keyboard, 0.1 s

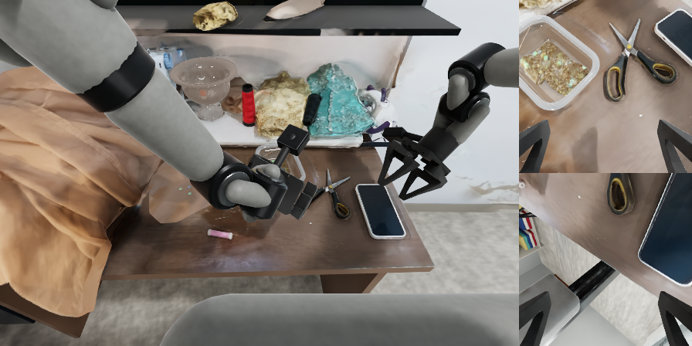R 283 402 346, -57 75 -34, 76 63 12, 89. L 61 401 349, 43 69 58, 80 2 -60, 90. Base. Camera 527, 0 72 69, 100 -1 0

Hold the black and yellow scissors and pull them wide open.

R> d3 r1 L> a3 r1 s3 e1
